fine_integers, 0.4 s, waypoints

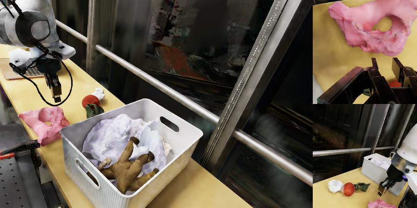R 448 273 135, 14 0 -99, 1 100 0, 30. Camera 299 -412 538, 61 63 -48, 78 -59 22
44776,27344,13541,100,29997,57,2969

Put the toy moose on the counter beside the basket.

47864,13778,19682,-2234,29215,638,4700
